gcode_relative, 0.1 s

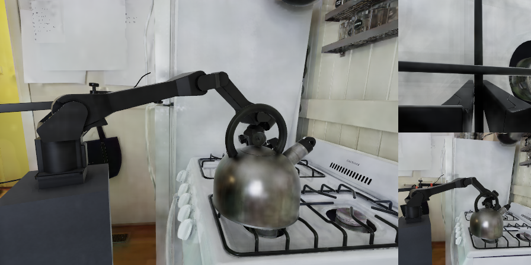R 610 188 17, 44 35 -83, 89 -30 35, 5. Camera 78 -394 266, 41 90 -17, 91 -41 3

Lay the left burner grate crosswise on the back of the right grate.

G91 G1 X0.6 Y-0.1 Z4.4 A0.0 B-0.4 C0.0 S0.0
